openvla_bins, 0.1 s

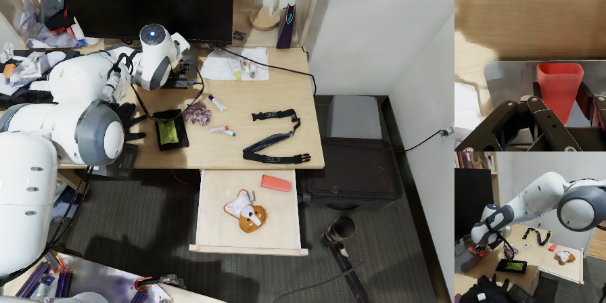R -205 -300 1147, 0 7 100, -100 -1 0, 41. Camera 928, 0 -45 -89

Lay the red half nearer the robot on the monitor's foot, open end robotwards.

128 128 128 128 128 128 6
